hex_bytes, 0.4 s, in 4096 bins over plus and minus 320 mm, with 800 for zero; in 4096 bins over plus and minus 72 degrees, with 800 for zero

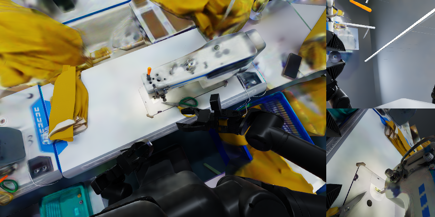R 72 605 82, -88 46 12, 37 50 78, 77. L -56 471 -32, 65 -54 53, 64 1 -77, 19. Camera 699, 0 98 21, 100 0 0

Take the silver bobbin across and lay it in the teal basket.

7AA99075F7796F45CA2CD800800800800800800FFF
